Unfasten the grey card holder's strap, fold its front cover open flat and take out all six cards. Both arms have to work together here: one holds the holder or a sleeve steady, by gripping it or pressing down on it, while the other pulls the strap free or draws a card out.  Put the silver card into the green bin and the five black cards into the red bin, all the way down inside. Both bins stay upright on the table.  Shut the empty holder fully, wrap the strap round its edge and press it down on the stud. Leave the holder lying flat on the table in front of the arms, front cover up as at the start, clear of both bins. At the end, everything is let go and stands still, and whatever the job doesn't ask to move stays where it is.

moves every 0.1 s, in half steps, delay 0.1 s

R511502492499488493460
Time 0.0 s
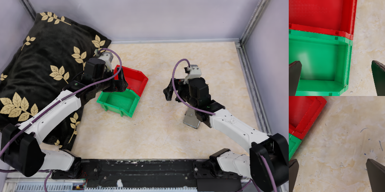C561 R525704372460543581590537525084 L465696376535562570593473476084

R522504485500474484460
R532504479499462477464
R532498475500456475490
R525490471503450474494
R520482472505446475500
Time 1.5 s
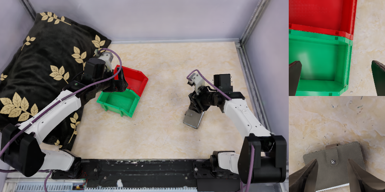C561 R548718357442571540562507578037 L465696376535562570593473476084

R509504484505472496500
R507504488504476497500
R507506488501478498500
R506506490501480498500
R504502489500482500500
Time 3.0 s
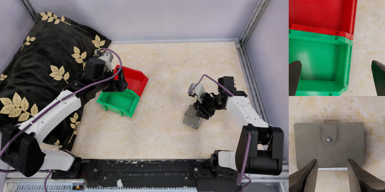C561 R553725353442577528545500589037 L465696376535562570593473476084

R495490502500498504500
R496492503
R499496502
hold
hold
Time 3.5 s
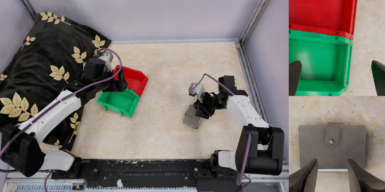C561 R552723353440575528544502590037 L465696376535562570593473476084

hold
R489518508503500504495
R477530512503500506495
R476534514503500506500
R473540508502502505500
R472538505502502505500
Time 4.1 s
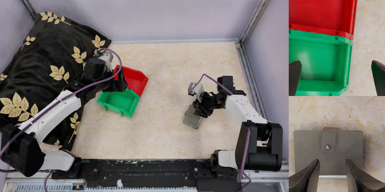C561 R551726355439574529544501590033 L465696376535562570593473476084

R472536505502502505500
R475534504
R477530504502502505500
R481528501
R486526497
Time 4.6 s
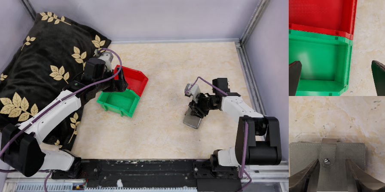C561 R548730357438572530544501590033 L465696376535562570593473476084

R487528495
R486528492
R487524491
R489520491
R491514491
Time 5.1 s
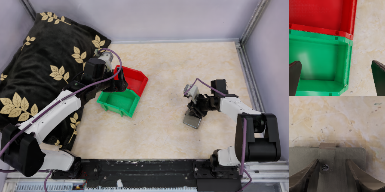C561 R547733358437572531544500590033 L465696376535562570593473476084

R491514491
R491514488497500501467
R492514486497500501467
R493512487497500501480
R498508492
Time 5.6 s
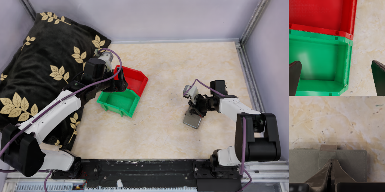C561 R546733357437571531544500590000 L465696376535562570593473476084

R498508492
R498508492
R498508492
R498508492
R498508492
R498508492
R498508492
R498508492
R498508492
R498508492
R498508492
R498508492
R498508492
R498508492
R498508492
R498496492
R498484492
R498484492498500499538
R498486492498500499538
R498486495498500499532
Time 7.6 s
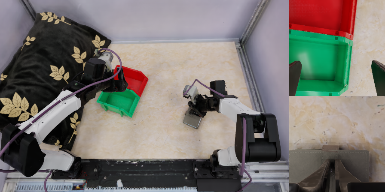C561 R546733356437571530544502590036 L465696376535562570593473476084

R501488498
R503486499
R502486501
R501486503
R502490501
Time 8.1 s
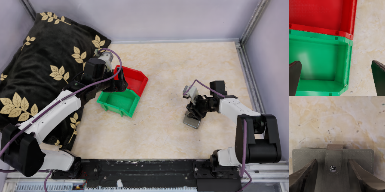C561 R546732355437572529544503590038 L465696376535562570593473476084

R503494499
R502502501
R502510501
R502514501
R501520503
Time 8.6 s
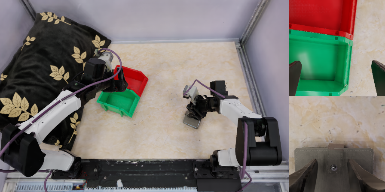C561 R545732355436571530544502590038 L465696376535562570593473476084

R499526502
R499526502
R501526498
R502524497
R503524495
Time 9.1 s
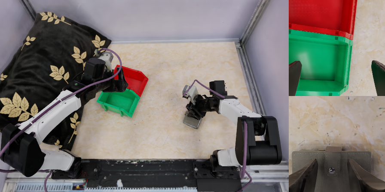C561 R545732356436571531544501590038 L465696376535562570593473476084

R503524495
R504524493497500498462
R504520493497500498462
R504512497499500497476
R504510497501500498482
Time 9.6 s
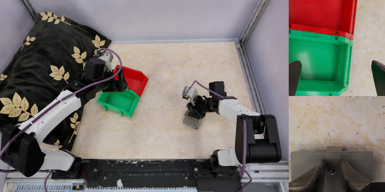C561 R545734356436571530544502590019 L465696376535562570593473476084

R504508497501500498482
R504508497499500497482
R504508497
R504508497
R504508497
R504508497
R504508497
R504508497
R504508497
R504508497
R504508497
R504508497
R504508497
R504508497
R504508497
R501500498500500500490 L520504481515518510460
R500490500 L537508461529534518460
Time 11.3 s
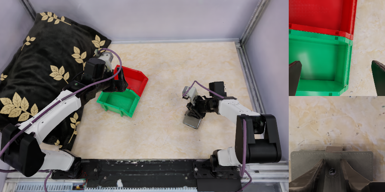C561 R545734356436571530544502590019 L465697376535563570593474476074

R482490495500488500490 L553508445543550526460
R466492491500476500490 L561488447555558528460
R450492486500464500490 L562470461563558526460
R440492480499456502490 L562468466568558526475
R438492475497454501490 L562474463566558525500
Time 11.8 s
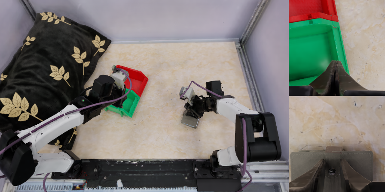C561 R540733356435571525534499594019 L476704361550556566580498441000

R439492471495452502490 L562476463566558525500
R435494464494450503490 L562472461566558525500
R436494462491450504490 L564470462567558523500
R452494459490450506490 L566472459567558523500
R469492458489450508490 L564474458565558522500
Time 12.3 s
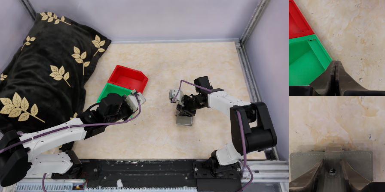C561 R531734355432573509509497600019 L487707349566548558548532419000

R481492460489462508490 L566478463565558522500
R487492461489472508490 L568486469564558521500
R490492465488482505490 L571500480563558523500
R493492467486488504490 L574514486561562527500
R495498468485492503490 L579516489559566526500
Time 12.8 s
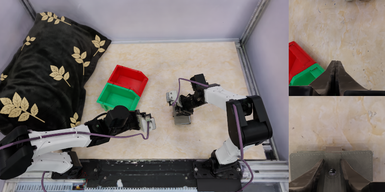C561 R529733355430572500495495600019 L498710343576544547510564424000

R495502468485494503490 L583514486560568524500
R496502470487496502490 L587510484559570521500
R497502473487496502490 L592502482558572519500
R497502473487496502490 L595504486559574517500
R497502473487496502490 L595506489560574515500
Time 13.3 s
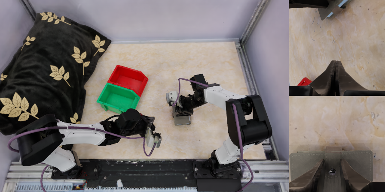C561 R529733354430571499494495600019 L508721341580552530468579448000

R497502473487496502490 L586530488559574517500
R497500473487496502490 L577554488557574518500
R497502473486496501490 L560532490544556508500
R498502474487498499490 L547500494530540499500
R500502479488500500490 L538466498520524488500
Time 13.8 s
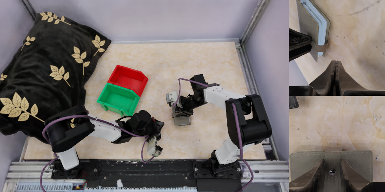C561 R529734353429571497492496600019 L516735339578561514441579483000

R501500482491500500490 L536454501513516484500
R501500482491502500490 L531460501508510486500
R502500485491502500490 L527464501505508487500
R501500487491502500490 L521470503504506489500
R502500488492502498490 L513480501502504492500
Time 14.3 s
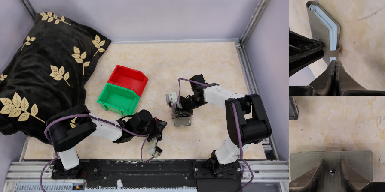C561 R528733352429570495491498600019 L520731339582556512445583491000

R502500492494502499490 L504490500
R504502497 L502494501
L499496502
L498498503
hold
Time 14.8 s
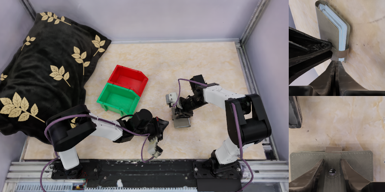C561 R528733351429570493491501600019 L521730339583555511446584492000

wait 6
L524504502500498500500
L546508503500496500500
L545510502
L540534497496494507500
L530550491494492510500
L532548495494492510500
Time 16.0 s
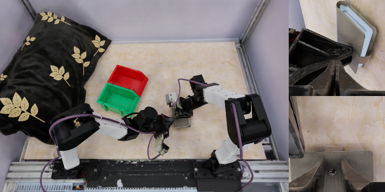C561 R528733351429570493491501600019 L529726341585551513450586494000

L528546495494492510500
L514550496494492510500
L503556495494494510500
L497562494496494511500
L497560494497496510500
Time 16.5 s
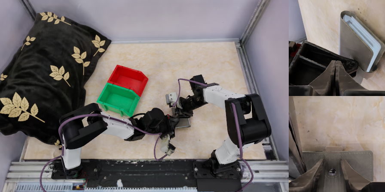C561 R528733351429570493491501600019 L533729341584552514449585492000

L501552494498496508500
L503548495497496505500
L503542495497496505500
L501536494497496505500
L501530494
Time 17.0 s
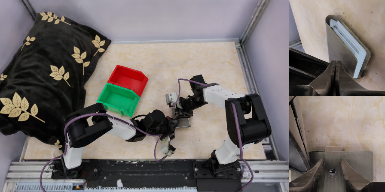C561 R528733351429570493491501600019 L533733341583553514447585491000

L501528494
L501528494
L501528494
L499528493
L497518496
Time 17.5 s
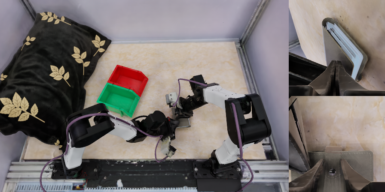C561 R528733351429570493491501600019 L534736340583555514446584490000

L498506499
L497506501
L497506501
L497506501
L497504501
L496506500
L497506498
L497504498
L497504501
L497504498
L498510499
L498514499
L498514499
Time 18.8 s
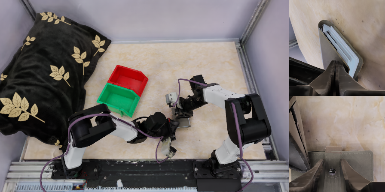C561 R528734350429570493491501600019 L534736340583554515447584490000

L497514498
L495512497
L494512499
L494512499
L494512499
L494512499
L494512499
L495512497
L495512497
L495512497
L494512499
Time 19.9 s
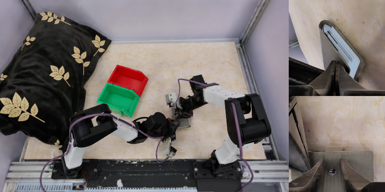C561 R528734350429570493491501600019 L534736341583553515448585490000

L495512497
R497498501502500488490 L495510497
R496496500505500475490 L495510497
R495494502506500464490 L495510497
R497492501507500458490 L495510497
R497492501505500457490 L495508497
R497492501505500457490 L495508497
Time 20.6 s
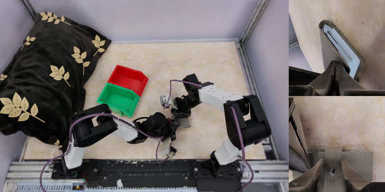C561 R528734350444583495492501600019 L534736341583553515448585491000

R497490501505500457490 L495510497
R497490501505500457490 L495510497
R496490503505500457490 L493510496
R496490503505500457490 L493510496
R499490502505500471516 L495510497
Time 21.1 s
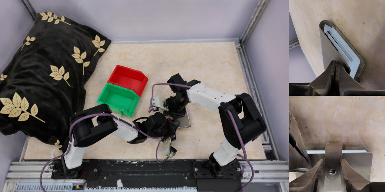C561 R526733350469595497492500600019 L534736341583553515448585491000

R501490503502498483516 L495510497
R503490502503498495515 L495510497
R496490500 L495510497
R491492500501492503500 L495508497
R488492500500492504500 L495508497
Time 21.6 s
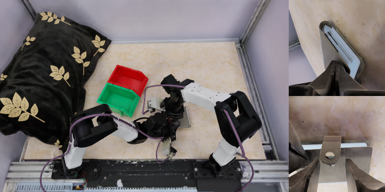C561 R528733351478598500496499600033 L535736340583553515447585492000

R488492500500492504500 L496508495
R488490500500492504500 L496508495
R488492500500492504500 L496508495
R488494500499494506500 L495508497
R487496502501496507500 L495508497
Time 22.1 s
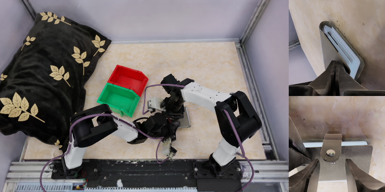C561 R528733350479598499493500600033 L535736340583553515447585492000

R487496502501498507500 L495508497
R488498500502498505500 L496508495
R488498500 L496508495
R488498500 L496508495
R488498500 L495508497
R490498501 L495508497
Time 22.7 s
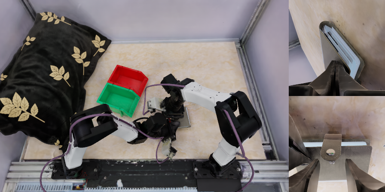C561 R528732350478598499492500600033 L535736340583553515447585492000

R493498501 L495508497
R495498502 L496508495
L495508497
L496508495
L496508495
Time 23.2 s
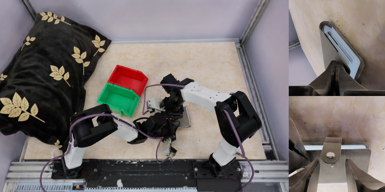C561 R527732350476597499492499600033 L535736340583553515448585492000

L495506497
R502498501497496514475 L495506497
R504496500493492528475 L495506497
R509494505494488540482 L496506495
R510492503493486551490 L497506498
R510490503494484552490 L497506498
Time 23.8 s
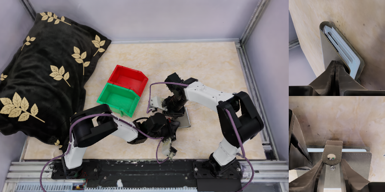C561 R527732350462592492487503599013 L535736340584553515448585491000

R507488504494482552495 L497508498
R506486506496482553495 L494508499
R505484507495482554495 L494508499
R483492506497486542490 L493512501
R461500504500490530490 L491514500501498507500
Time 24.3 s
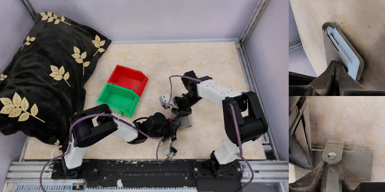C561 R529731349439577483478505597013 L535735340585551514449586491000

R462498506504494518490 L490514501501498507500
R455504507505498516490 L492510502
R450506507502500517490 L494508503
R447510509502502517490 L495506504
R450510509502500517490 L495506504
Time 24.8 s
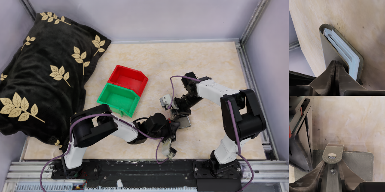C561 R527732348439577481476505597014 L535736340584553514448585491000

R450518509504500518490 L495506504
R451524510505498519490 L495506504
R451528510506496517490 L495506504
R449534510506496517490 L495506504
R449540510506494517490 L495506504
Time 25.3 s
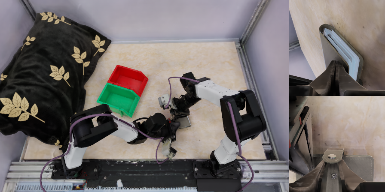C561 R525732348439577482478506597014 L535736340584553514448585491000

R450544511506494517490 L495506504
R474534513503500511508 L495508502
R496520523504508505508 L495508502
R502516526506508501508 L494508503
R500500500500500500500 L494508503
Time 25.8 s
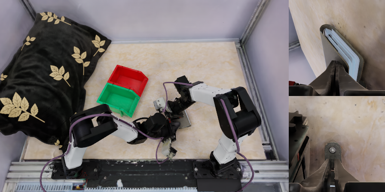C561 R517736346434572479472503596006 L535736340584552514448585491000

R500500500 L494508503
L495508502
R505502512 L494508503
R507502516 L494508503
R507502516 L494508503
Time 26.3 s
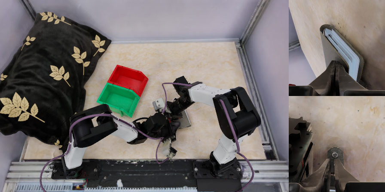C561 R516735345433571477470504595006 L535736340584552514448585491000

R525480521503506499500 L494508503
R542458528505508498500 L494508503
R566448530505510498529 L494508503
R581444536508514498529 L494508503
R592456532510516499520 L497492501
R594470520508516498500 L500480500
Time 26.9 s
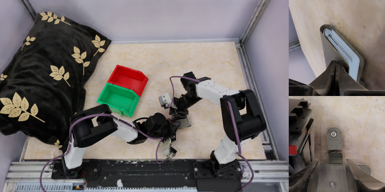C561 R526728348432571481477504597034 L535736340584552514448585491000

R575484514506512497500 L500476500
R564488513509510496500 L480478503503492499520
R554494509507508495500 L466478504504486493520
R553496511507510495500 L459478505506482490519
R553498511507510495500 L458484506506482490500
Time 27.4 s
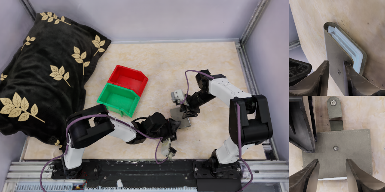C561 R536725349431571487484502599034 L532734338584551515450586489018

R548500508507508495500 L463488509507482492500
R540502506506506494500 L468490512506482494500
R532504504506504494500 L484490516505484496518
R525506505503504495500 L517462523512490486516
R522506505503504495500 L534454526511492483513
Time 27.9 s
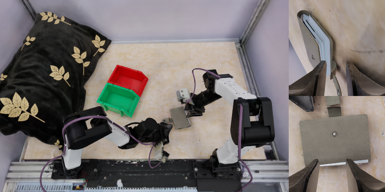C561 R540724350430571489486501599034 L525738337582554519449584485034

R522508505503504495500 L534464526509492487500
R522508505503504495500 L534466526509494487500
R521508507504504493500 L531466522511496488500
R518506505503504495500 L526466519511496488500
R512506502503502495500 L524466518511498488500
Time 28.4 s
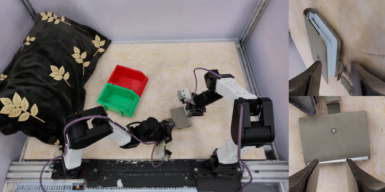C561 R541724350430571491487501599034 L526737338582553521449585483035

R511506501503500495500 L524466518511498488500
R507504504 L524466518511498488500
R504504505 L524466518511498488500
R502502505 L524466518511498488500
R500502504 L524466518511498488500
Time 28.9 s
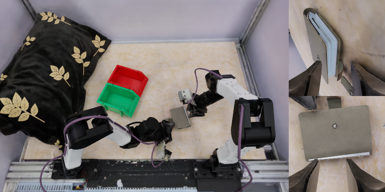C561 R542725350432573491487501599034 L526737338582553521449585483035

L525466516511498488500
L524466518511498488500
L524466518511498488500
L524466518511498488500
L524466518511498488500
R500500500 L500500500500500500500
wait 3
L506490506506498494500
L510480510510498490500
L518474517511498488500
L527468522511498488500
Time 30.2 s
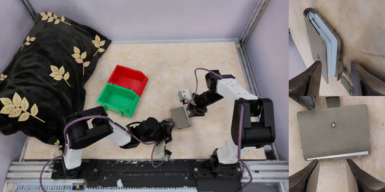C561 R542725350432573491487500599034 L526737338582553521450585484035

L527468522510498490500
L526468519510498490500
L524470515510498490500
L522470514510498490500
L523468517510498490500
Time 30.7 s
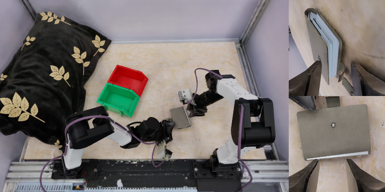C561 R542725350432573491487500599034 L527737339582553521450585483035

L520470518510498490500
L521470516510498490500
L518470512510498490500
L518470512510500490500
L517470514510498490500
L516472513509498491500
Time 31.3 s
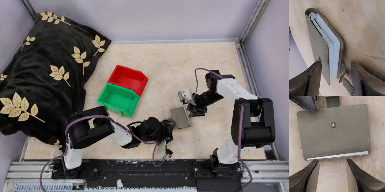C561 R542725350432573491487500599034 L527737339582552522450585484035

L515472510509500491500
L513472509508500490500
L514474508508500490500
L513474505507500492500
L513474505507500492500
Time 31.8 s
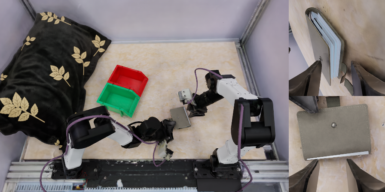C561 R542725350432573491487500599034 L527737340582552523450585485036

L512474507505500491500
L511476504505502491500
L511476504505502491500
L512476502505502491500
L512476502503502490500
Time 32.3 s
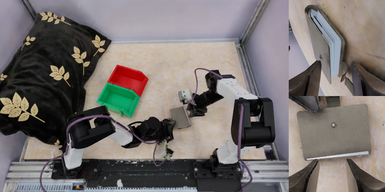C561 R542725350432573491487500599034 L527737340582552524450585485036

L511478501502502492500
L508482502501502494500
L505488498
L504490497
L502494497
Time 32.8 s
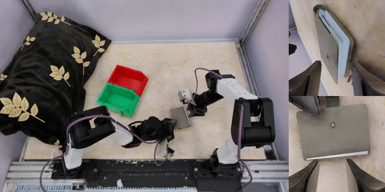C561 R542725351432573491487500599034 L529735341583549524452587486036

L502494497
L501494498
L501496498
L501494498
L500496500
